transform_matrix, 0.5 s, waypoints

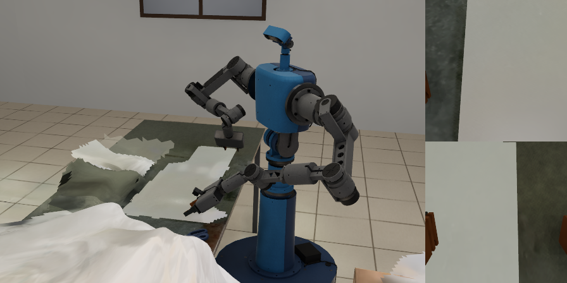R 79 -354 39, -35 -60 -72, -85 53 -3, 57. L 468 186 44, 64 -46 -61, -57 -82 1, 68. Camera 947 1737 904, -32 -88 -34, -94 34 0
right matrix: -0.402 -0.846 -0.350 0.079 -0.597 0.532 -0.600 -0.354 0.694 -0.032 -0.719 0.039; gripper: 0.057
left matrix: 0.508 -0.573 0.643 0.468 -0.344 -0.819 -0.459 0.186 0.790 0.012 -0.613 0.044; gripper: 0.068

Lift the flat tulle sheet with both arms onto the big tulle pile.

right matrix: -0.402 -0.846 -0.351 0.080 -0.597 0.533 -0.600 -0.353 0.694 -0.032 -0.719 0.026; gripper: 0.055
left matrix: 0.507 -0.566 0.651 0.473 -0.344 -0.825 -0.449 0.193 0.791 0.004 -0.612 0.030; gripper: 0.055
